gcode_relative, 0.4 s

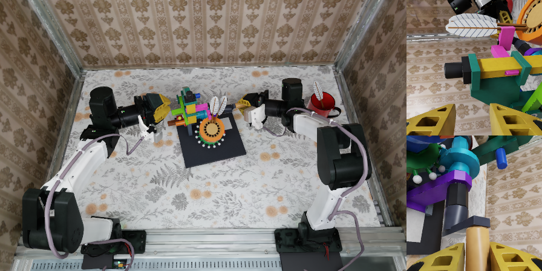R 427 -116 154, 37 87 -32, 48 11 87, 18. L 339 123 278, 41 -90 -15, -6 14 -99, 26. Camera -161 0 965, 50 2 -87, 0 -100 -2

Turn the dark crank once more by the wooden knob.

T1 G91 G1 X9.8 Y1.7 Z2.2 A0.0 B0.0 C0.0 S14.5
T2 G91 G1 X0.0 Y0.0 Z0.0 A0.0 B0.0 C0.0 S26.1
